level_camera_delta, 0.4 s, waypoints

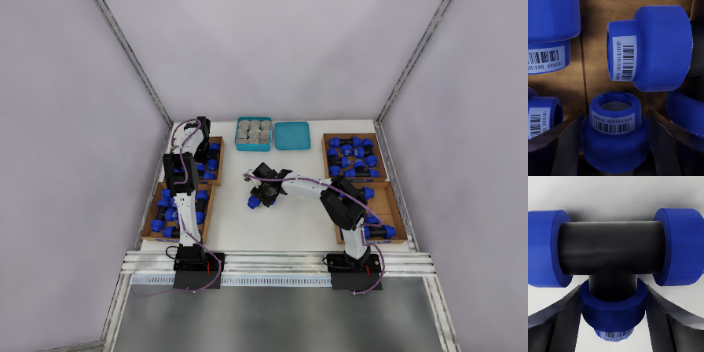R -28 954 429, -34 91 23, 55 -1 83, 55. L -349 954 656, -44 89 10, -1 -12 99, 55. Camera 981, -4 87 49, 100 5 0

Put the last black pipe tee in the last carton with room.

R500500500500500500459 L502498502500500499515
